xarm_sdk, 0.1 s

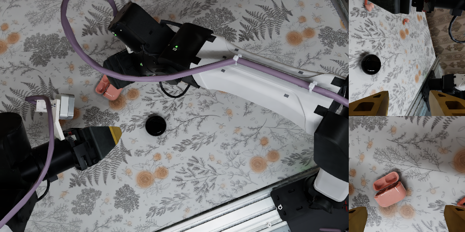R 396 -13 104, 40 33 -85, 24 -94 -25, 74. L 258 66 157, 15 -89 -44, -29 -46 84, 38. Camera 133 -6 762, 18 -8 -98, -36 -93 1
right.set_servo_cartesian([396.1, -13.4, 103.7, -163.6, -27.0, 7.0])
right.set_gripper_position(676)
left.set_servo_cartesian([258.4, 66.4, 157.0, 117.4, -18.9, 0.1])
left.set_gripper_position(347)

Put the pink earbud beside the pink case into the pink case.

right.set_servo_cartesian([393.8, -40.9, 92.8, -162.4, -14.7, -2.4])
right.set_gripper_position(582)
left.set_servo_cartesian([258.4, 66.4, 157.0, 117.4, -18.9, 0.0])
left.set_gripper_position(339)
